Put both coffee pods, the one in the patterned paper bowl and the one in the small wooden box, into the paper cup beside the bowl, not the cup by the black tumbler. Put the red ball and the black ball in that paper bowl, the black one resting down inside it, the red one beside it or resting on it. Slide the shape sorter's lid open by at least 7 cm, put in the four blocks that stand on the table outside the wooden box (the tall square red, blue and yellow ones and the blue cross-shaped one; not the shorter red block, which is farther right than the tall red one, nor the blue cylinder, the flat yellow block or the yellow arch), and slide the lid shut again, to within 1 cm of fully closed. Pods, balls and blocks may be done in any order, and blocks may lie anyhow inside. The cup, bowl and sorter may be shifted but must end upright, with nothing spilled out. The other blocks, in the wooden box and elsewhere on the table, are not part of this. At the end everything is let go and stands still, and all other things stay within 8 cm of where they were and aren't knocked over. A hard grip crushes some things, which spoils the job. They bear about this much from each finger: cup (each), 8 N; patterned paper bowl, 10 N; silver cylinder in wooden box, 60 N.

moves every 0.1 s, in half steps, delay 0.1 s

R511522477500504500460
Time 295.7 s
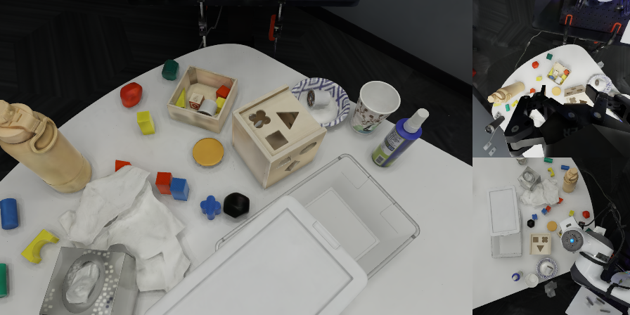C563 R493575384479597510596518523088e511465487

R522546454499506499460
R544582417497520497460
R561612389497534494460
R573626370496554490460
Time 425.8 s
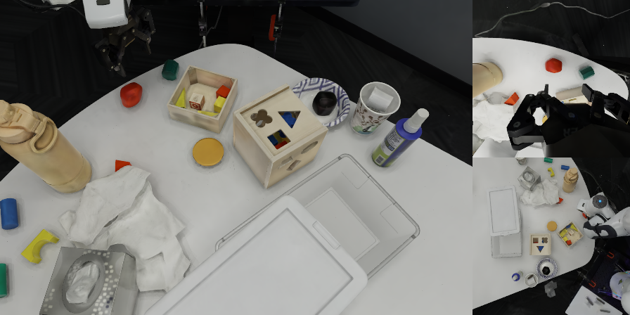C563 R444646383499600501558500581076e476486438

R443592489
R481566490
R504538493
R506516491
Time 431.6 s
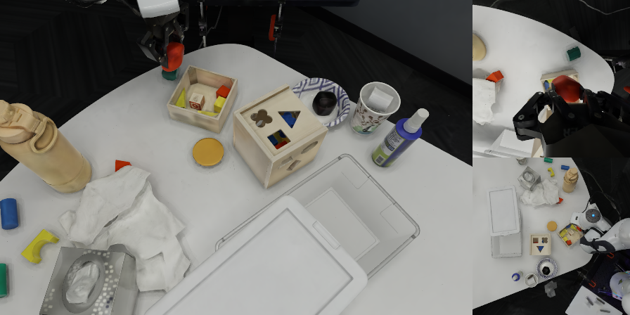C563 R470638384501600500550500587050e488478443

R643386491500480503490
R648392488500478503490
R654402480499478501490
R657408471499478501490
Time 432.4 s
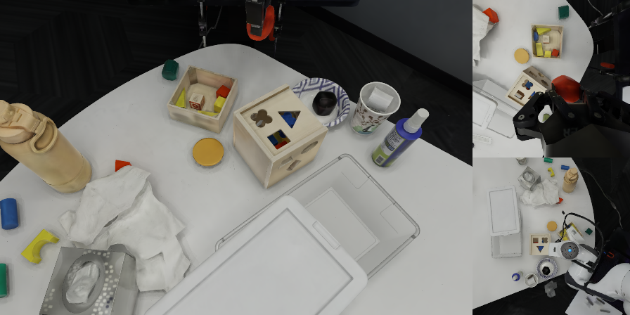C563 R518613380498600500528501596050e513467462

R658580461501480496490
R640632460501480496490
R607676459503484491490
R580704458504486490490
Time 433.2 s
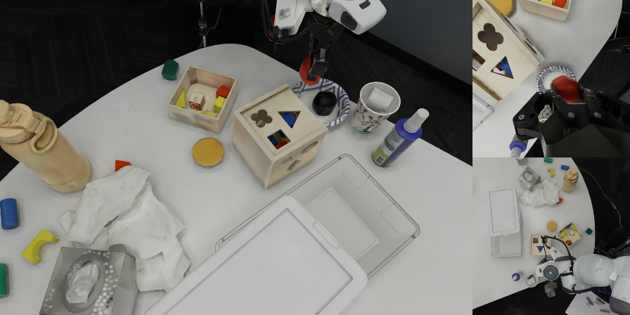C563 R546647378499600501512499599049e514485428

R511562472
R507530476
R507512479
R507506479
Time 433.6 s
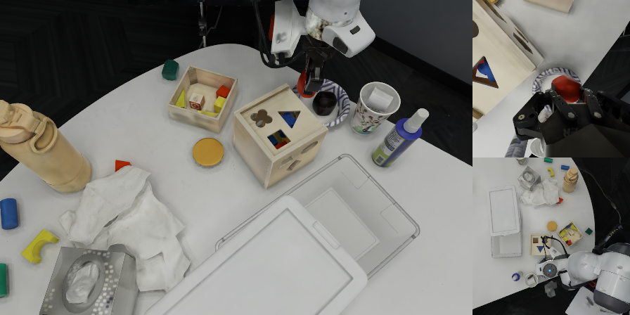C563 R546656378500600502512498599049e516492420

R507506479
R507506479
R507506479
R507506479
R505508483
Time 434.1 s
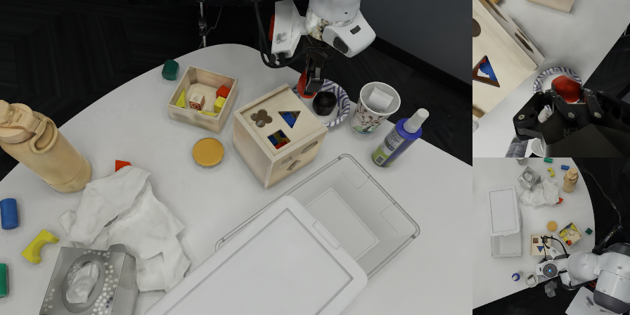C563 R546656377500600501511499599049e516493420

R506510489
R503510494
R501508499
R500506500
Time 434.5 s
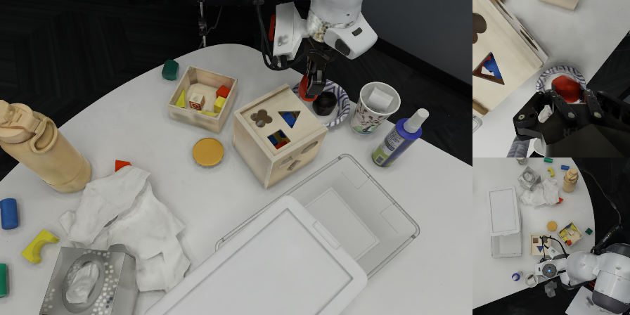C563 R547656375500600500511500599049e517493419

hold
hold
hold
hold
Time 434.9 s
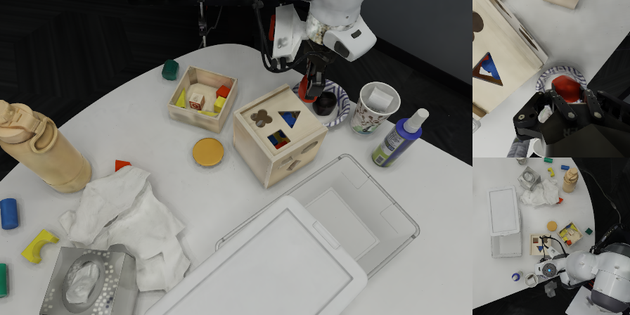C563 R547657375500600500511500599049e517494418

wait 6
R501528496
R503560491
R504570493
R504570496
R503550500
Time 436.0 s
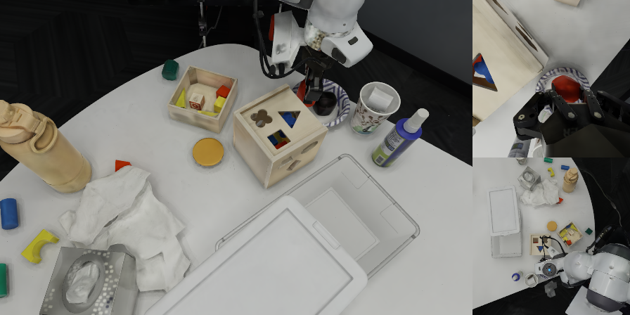C563 R547662375500600500511500599049e519498416

R500528503
R499512501
R501506501
R501504501
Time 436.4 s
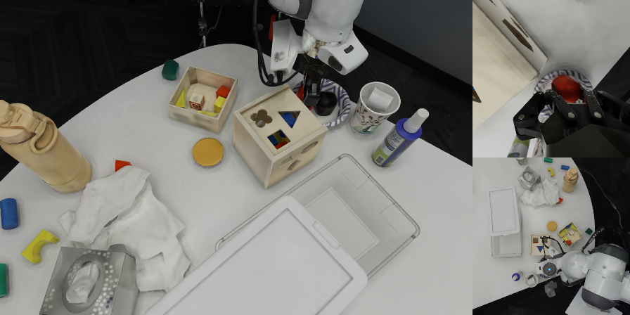C563 R547666375500600500511500599049e520501413

R501504501
R501504501
R501504501
R501504501501500501520
R500504500501500501520
R500504500501500501520
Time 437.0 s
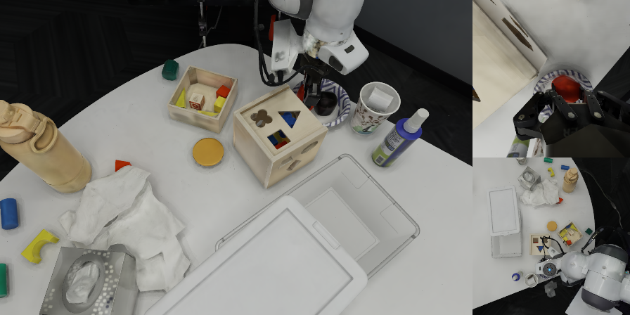C563 R547666376500600500511500599052e521501413

R500504500501500501513
hold
hold
hold
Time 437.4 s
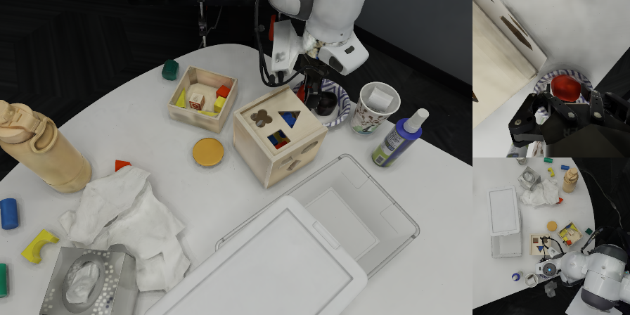C563 R547667376500600500511500599069e521502413

hold
hold
hold
hold
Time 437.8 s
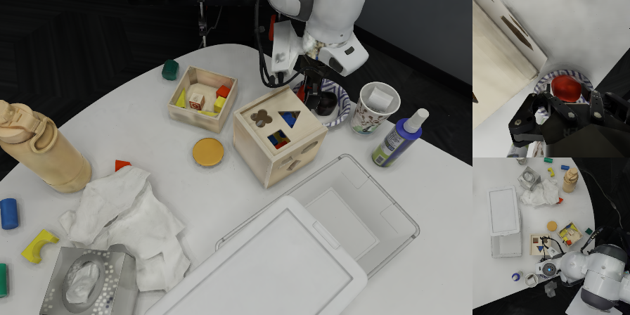C563 R547667375500600500511500599069e521502413

hold
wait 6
R495466514
R490434527
R489394528
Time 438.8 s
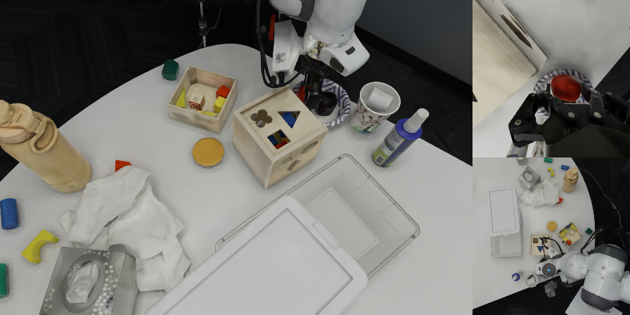C563 R547666376500600501510499599069e520501414

R485360527
R483336520
R479328519
R478352517
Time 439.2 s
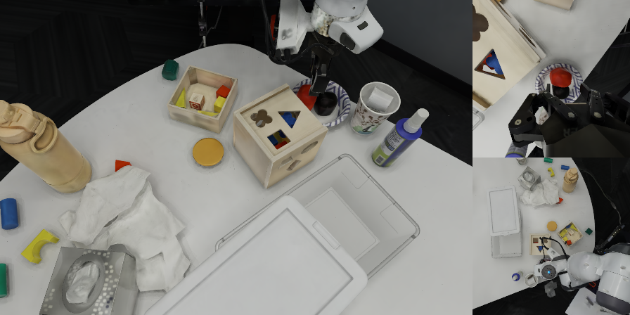C563 R549650376500600501512499599069e515489423

R479384519
R483430512499494501519
R490466502500496500519
R492496500500496500516
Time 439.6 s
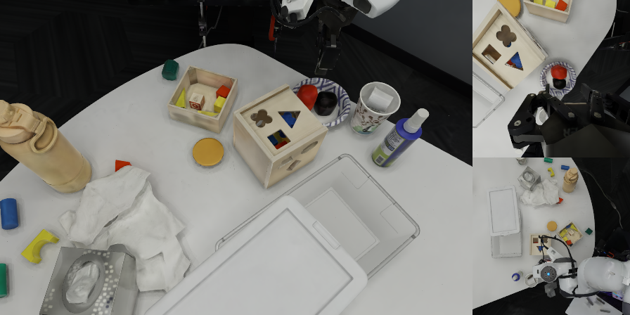C563 R548634376499600500512500599077e511478435

R494512500501496499506
R494512500
R493512499
R494508497
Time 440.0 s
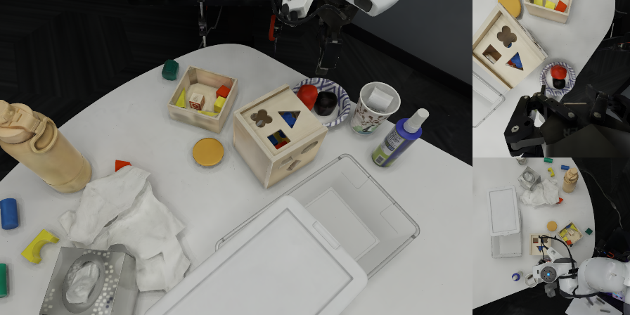C563 R548634376499600500512500599088e511478436

R494506494
R494506494
R494506494
R496504496
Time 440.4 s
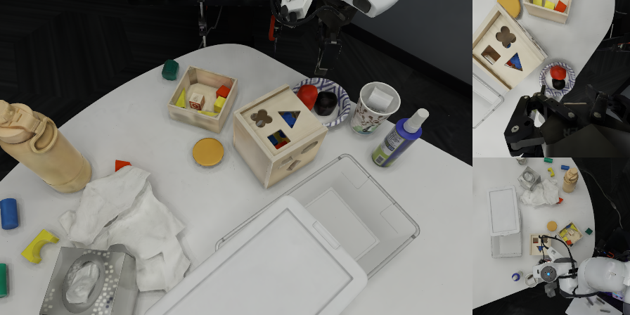C563 R547634376499600501512499599088e511478436

R500504494
R503502494
R504502496
R504500499
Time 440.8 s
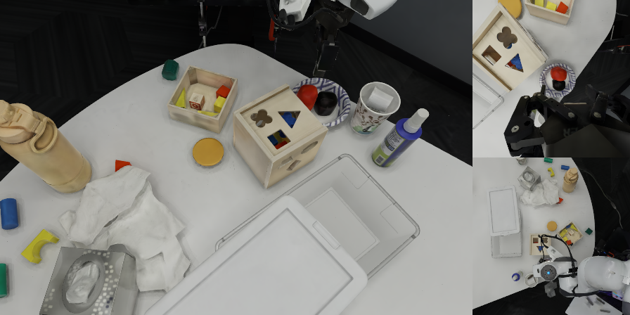C563 R546634376499600501510499599088e511479435

hold
hold
hold
hold
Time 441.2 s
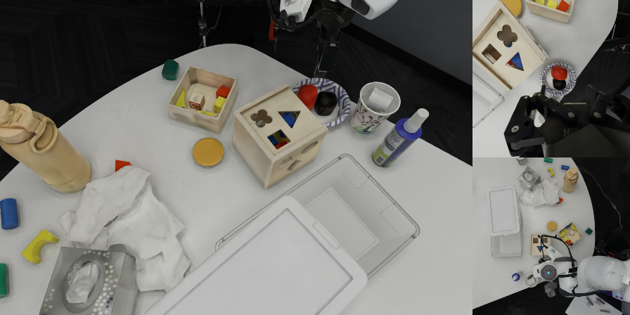C563 R547635375500600500510500599088e511479435

hold
hold
hold
hold
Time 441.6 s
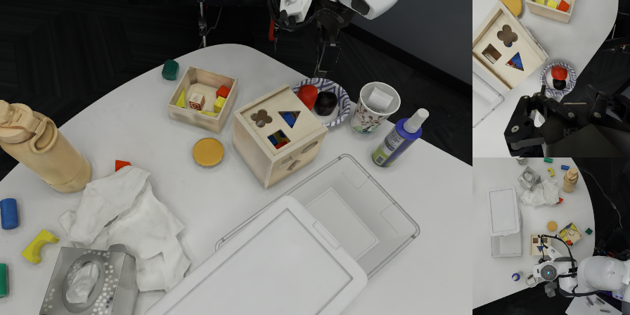C563 R547635375500600500510500599088e511479435

hold
hold
hold
hold
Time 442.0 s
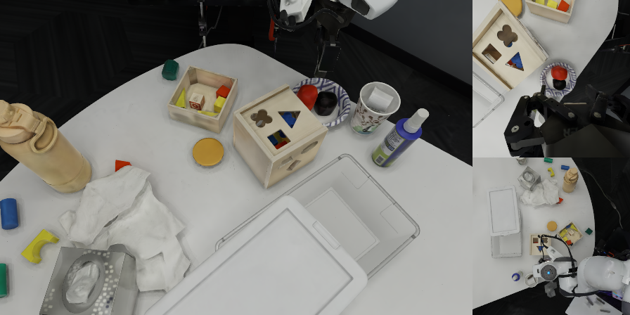C563 R547635375500600500510500599088e511479435

hold
hold
hold
hold
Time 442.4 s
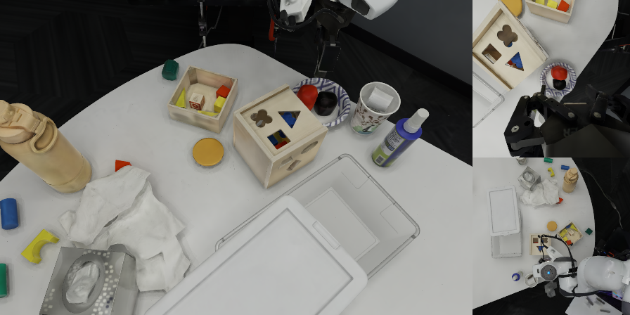C563 R547635375500600500510500599088e511479435

done
